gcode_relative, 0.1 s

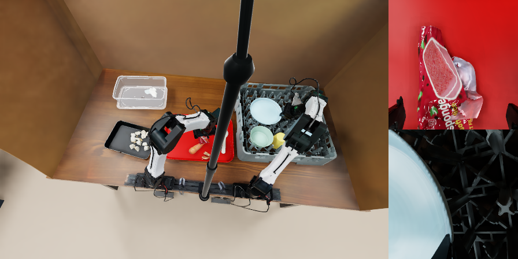R 431 -418 116, 30 32 -90, -16 -91 -38, 3. L 293 19 58, 22 6 -97, 31 -95 2, 82. Camera -178 43 992, 47 3 -88, 9 -100 1

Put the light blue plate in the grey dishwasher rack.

T1 G91 G1 X0.0 Y0.0 Z0.0 A0.0 B0.0 C0.0 S0.0
T2 G91 G1 X1.5 Y0.0 Z-7.5 A0.0 B0.0 C0.0 S81.9
